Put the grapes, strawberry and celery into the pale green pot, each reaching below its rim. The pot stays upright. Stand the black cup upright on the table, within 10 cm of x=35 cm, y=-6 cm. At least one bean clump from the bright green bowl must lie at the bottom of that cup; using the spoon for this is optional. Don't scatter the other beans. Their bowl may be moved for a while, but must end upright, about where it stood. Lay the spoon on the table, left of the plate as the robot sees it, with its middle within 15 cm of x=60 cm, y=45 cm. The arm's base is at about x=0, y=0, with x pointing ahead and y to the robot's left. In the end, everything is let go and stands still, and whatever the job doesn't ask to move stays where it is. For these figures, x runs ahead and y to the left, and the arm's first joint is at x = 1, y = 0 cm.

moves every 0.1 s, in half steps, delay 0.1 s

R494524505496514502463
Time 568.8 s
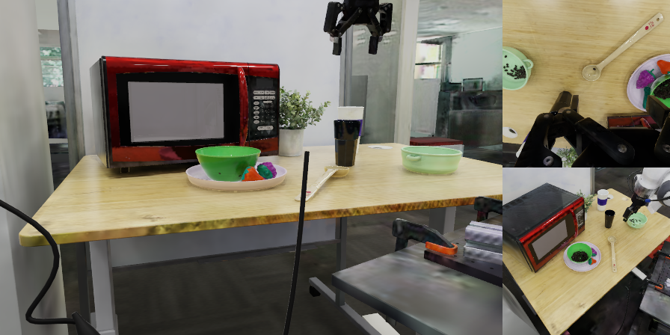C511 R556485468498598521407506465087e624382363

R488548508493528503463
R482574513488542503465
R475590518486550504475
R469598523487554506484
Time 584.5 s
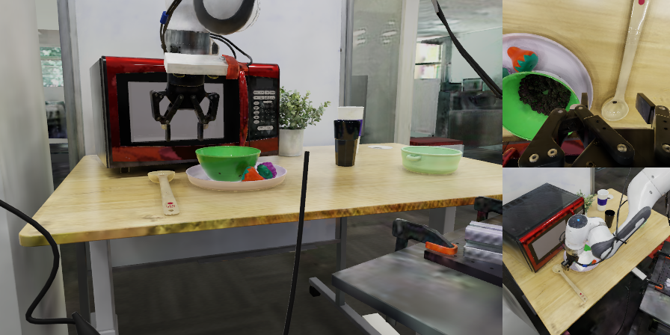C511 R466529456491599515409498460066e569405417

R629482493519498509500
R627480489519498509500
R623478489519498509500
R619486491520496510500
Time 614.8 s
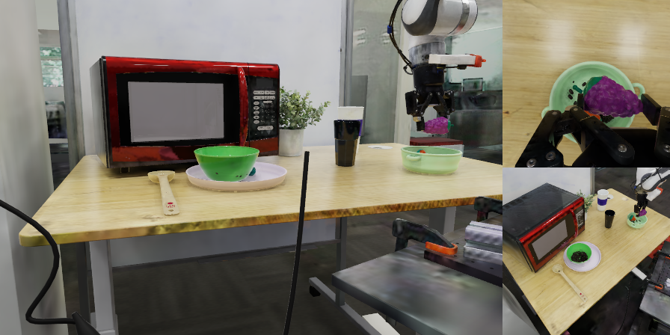C511 R622529507510597479407501464075e639396425

R520592537507488506490
R504588538507492506490
R498578538506494504490
R494566538506494504490
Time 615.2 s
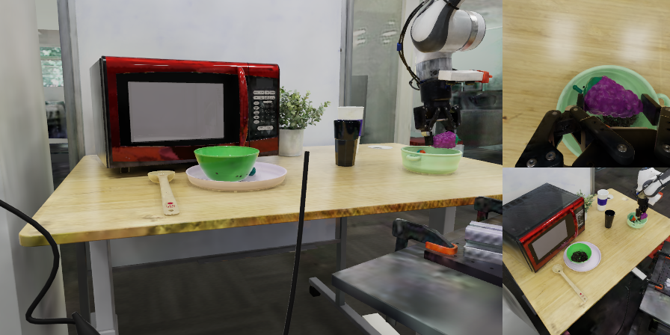C511 R627539507510597479408501460075e643400429

R494556538507496501490
R495544537507498501490e500530533
R496540535507498501490
R496538535507498501490
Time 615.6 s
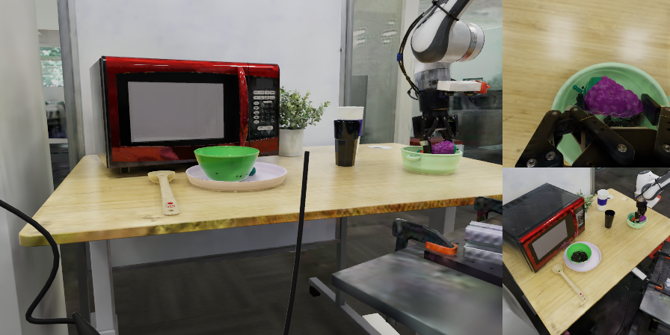C511 R626545508510597479409500459075e645404433

R496538533507498501490
R495540531508498503490
R496538530508498503490
R496534530507498501490
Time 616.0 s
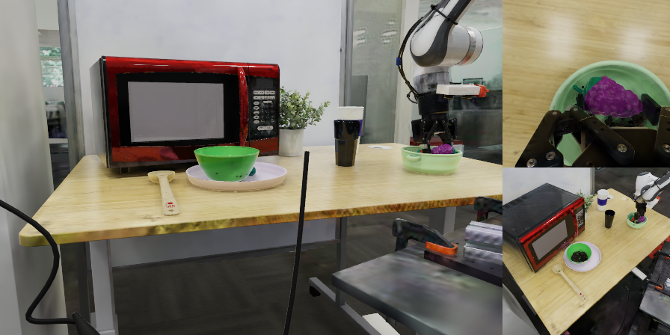C511 R626547508509597479409500459075e644405434

R498530529507498501490
R497528532509498500490
R497528532509498500490
R496526530509498500490
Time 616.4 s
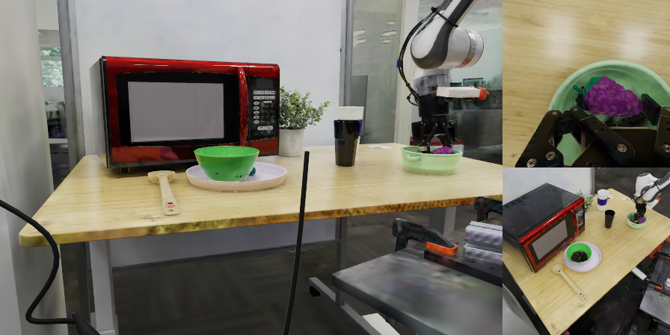C511 R626548508509597479409500459075e645406435

R498526529507498501490
R498524529507498501514
R498524529506498499512
R497524528506498499512
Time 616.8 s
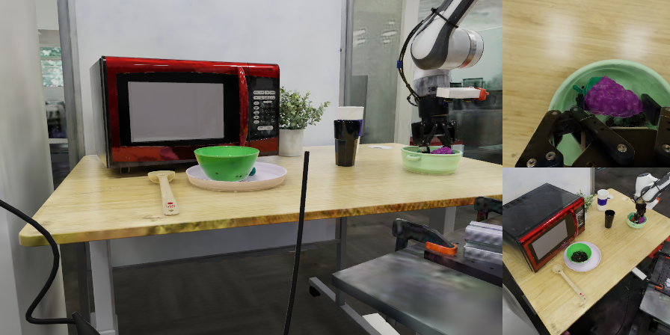C511 R626549508509597480409500459077e645406435

R496522524506498499508
R495516518
R498510510
R502502504
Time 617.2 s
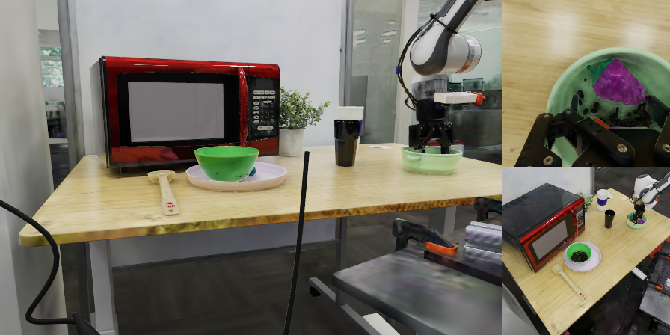C511 R626552511510598482409501458087e645408437

R503496501
R502494499
R501494497
R500496496
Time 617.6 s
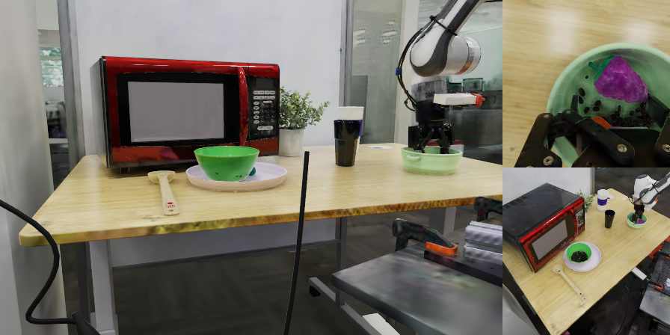C511 R626552512509598483409501458087e645409438

R500496496
R500496496
R500496496
R500496496
R500496496
R500496496
R500496496
R500496496
R500496496
R500496496
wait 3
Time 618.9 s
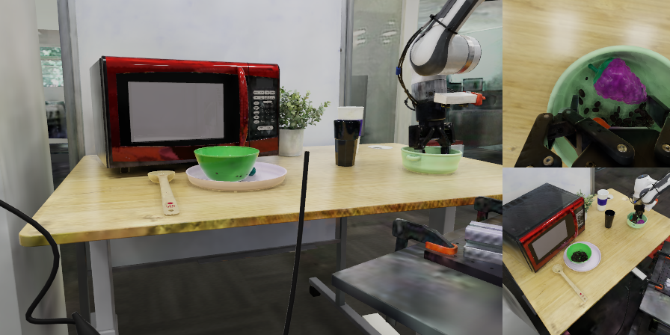C511 R626552512510598483409502457087e645408437

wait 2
R497472504
R496444506
R488400508501504506500
R481366502498506510500
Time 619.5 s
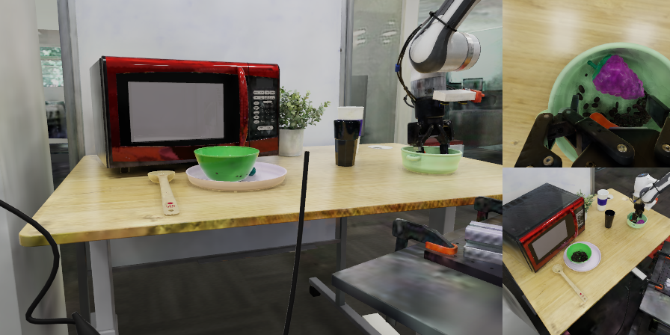C511 R625548513509598484409502458087e644406435

R448366489499506512460
R419380474500506513460
R403424463499504512460
R403460457496502511465
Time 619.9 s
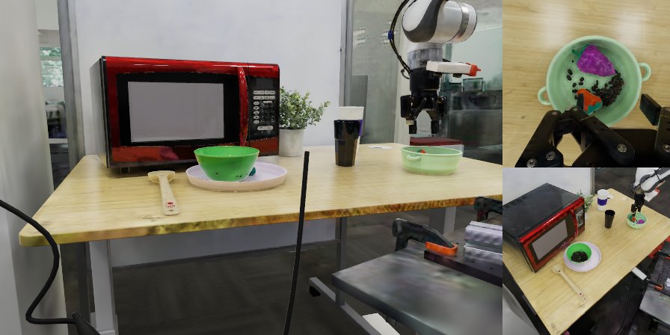C511 R616530514502599486407497463070e640398428

R411484460495502509474e461476483
R414496467498504510483e464484490
R411498475501506511492
R409496480502506510500
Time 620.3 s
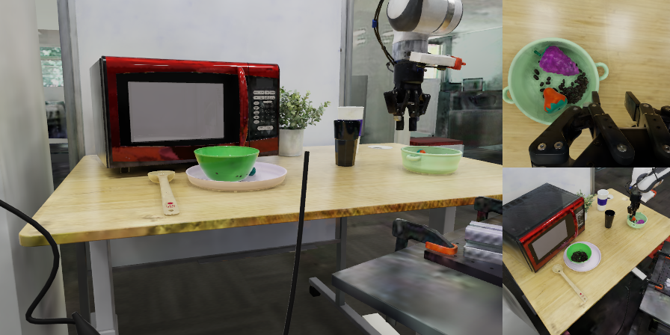C511 R602527508498599484407492463039e635394425

R409494480502506508500
R407492481502506508500
R406492482504506509500
R404492483504506509500
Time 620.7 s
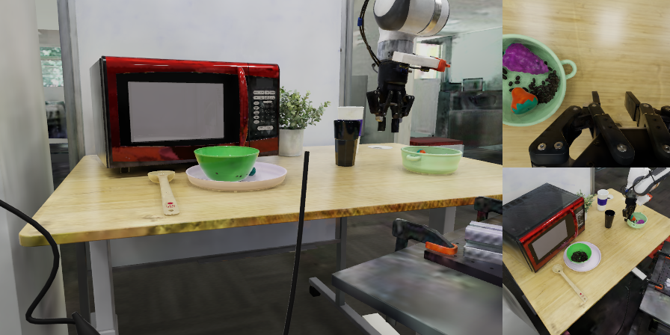C511 R588528504494599485407489465039e631394425

R406492484504506509500
R406492484502508510500
R405492485502508510500
R405492485502506510500
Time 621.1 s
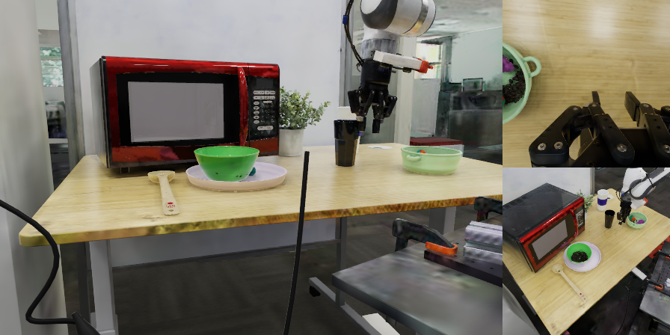C511 R574528501490599486406486467039e628393425

R403492486502506510500
R400494485502506510500
R398494486501508511500
R397496486501508511500
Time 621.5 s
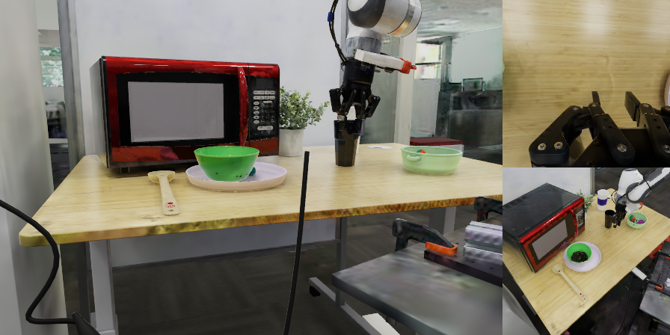C511 R561527497487598488406484469039e625393426

R397496486500506513500e470508516
R395498487500506513500e471512518
R395500487500506513500
R398502490501508513500
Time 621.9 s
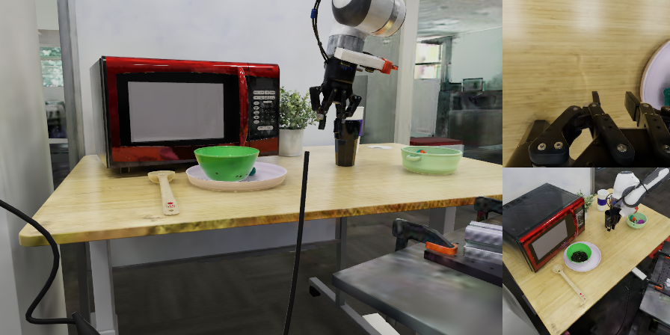C511 R547526493483598489406481471039e620393427

R396502491500508513500
R397504493500508513500
R395506494497506512500
R392506495497506512500
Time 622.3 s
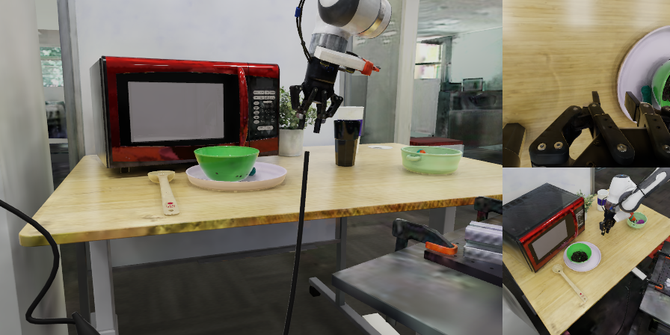C511 R534526489479597492406478473039e616394428

R391506498497506512500
R396510500499506512500
R406516502499506512500
R421518506500504509500
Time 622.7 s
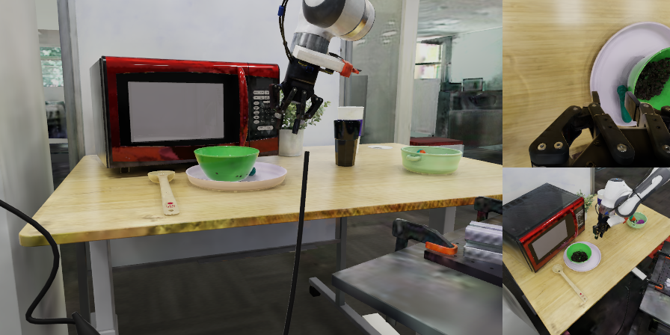C511 R520526486475597492407474475039e612396431

R434520509499504507500
R443518511499504507500
R454516515498504505500
R463518515
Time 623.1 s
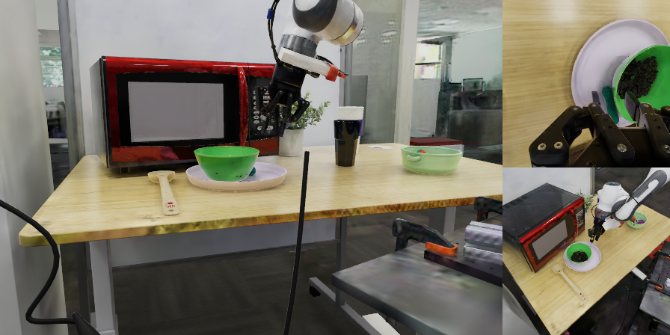C511 R511528484472596493407472477039e608398433

R468522517
R470524516
R470524516
R469526514498500505500
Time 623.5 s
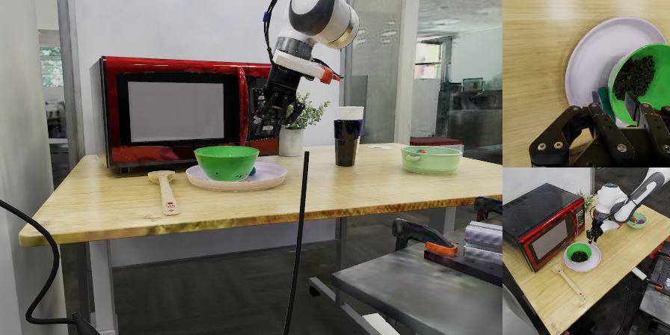C511 R509529483472596493407471478039e607400434

R471524514
R476520515e485522520
R481516516e486520518
R482512517
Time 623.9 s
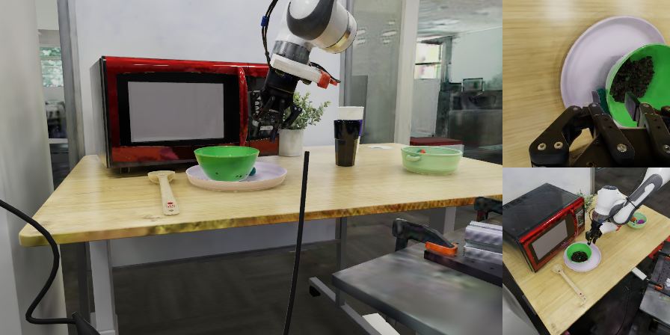C511 R507531483471595493407470477039e606401436

R483510515
R483510517
R485510516
R486508513
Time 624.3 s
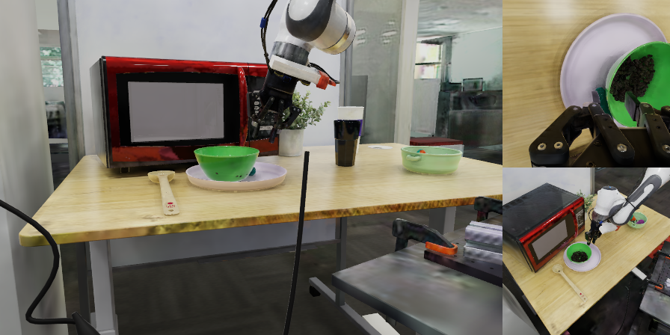C511 R507531484471595493407470477039e605402436

R490508507
R493504503
hold
hold
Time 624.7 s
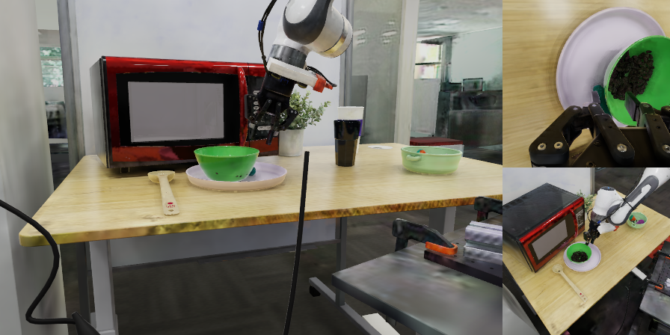C511 R505533485470595492408469478039e604404438

R504498498
R505498497
R505498496
R505498497
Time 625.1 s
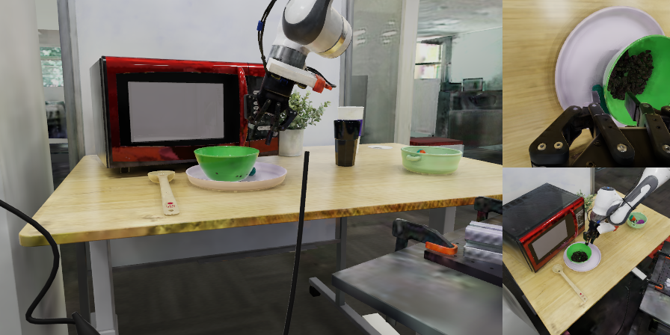C511 R505533485469595492408468478039e604404438

R505498497
R505498497
R505498497
R505498497
R505498496
R505498497
R505498497
R504498498
R504496498
R504496498
R504498498
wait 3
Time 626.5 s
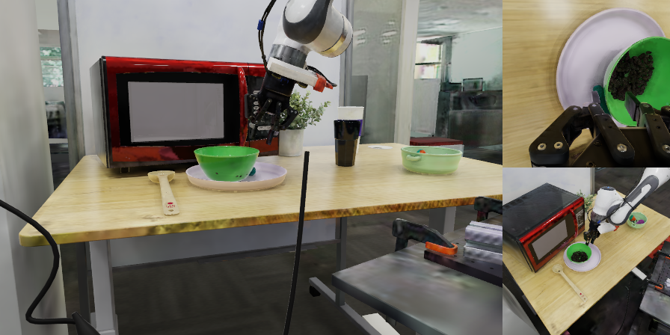C511 R505532485470595492408469477039e604403437

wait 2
R496514500
R490528498
R486540498
R481546498
R476546500
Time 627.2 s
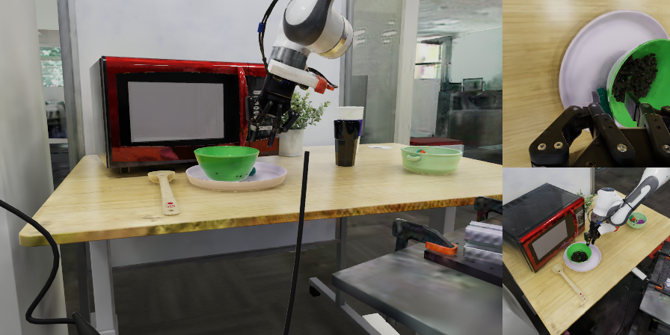C511 R506534484471595492407470477039e603404438

R473542504
R471538509
R472536511503502505500
R470534512503502505500
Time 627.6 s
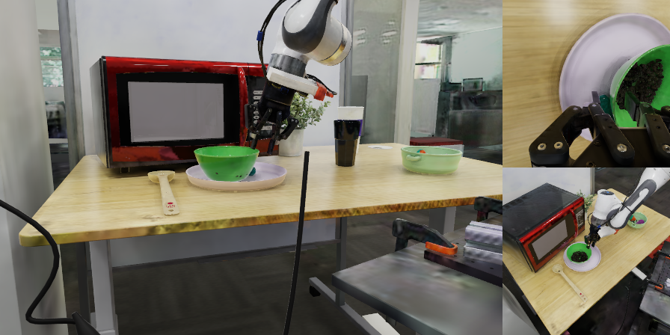C511 R506538483472596491407471477039e602405439

R470530512
R472528511
R473524513
R475522512
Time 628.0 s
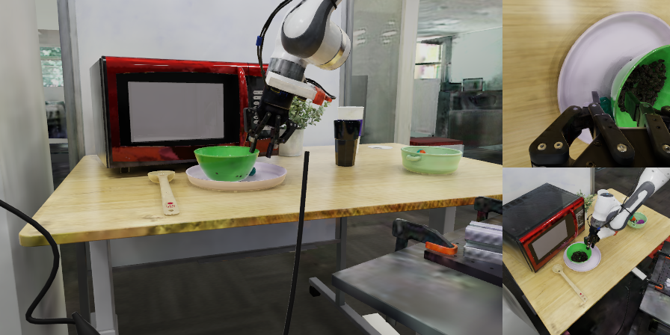C511 R505540483472595491407470477039e601407440

R475520512
R476518511
R476518511504504503460
R476518511504504503460
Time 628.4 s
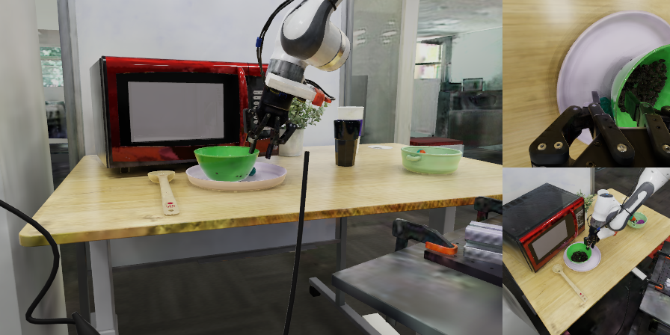C511 R504541483471595491407470477038e600407440

R479516507502502504462
R485512505501500502472
R494506505501500502481
R498502505500500500490
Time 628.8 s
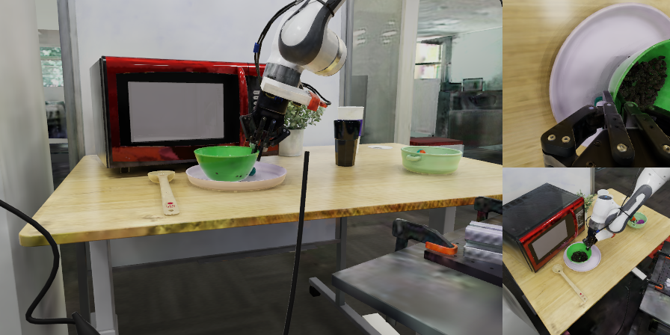C511 R502543484470595493407469478007e599409442

R504500500500500500495
R505502497499500498495
R505502497499500498495
R505502497
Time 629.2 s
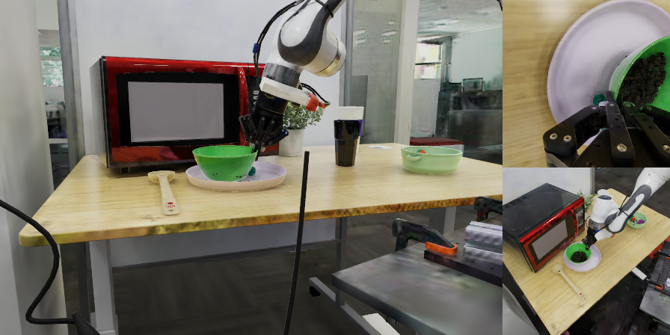C511 R501543485470595493408469478004e599410442

R505502497
R505502497
R505502497
R505500497
R505498497
R505498497
R505498497
R505498497
R505498497
R505498497
R505498497
R505498497
R505498497
R505498497
R505492497
R506486495
R515486480
R522486466
R528486452
R533486443
R533488438
R532488436
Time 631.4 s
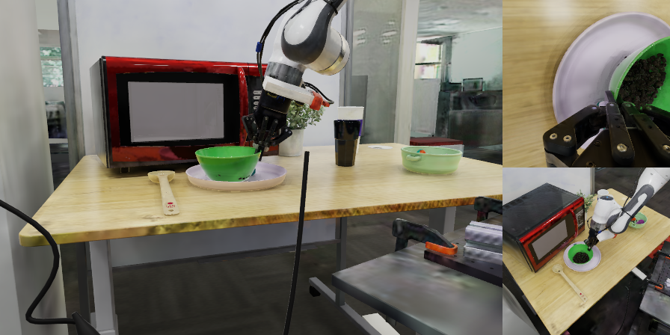C511 R504543480471595492407470478004e600408440

R527492443
R524496451
R518496463
R512498470
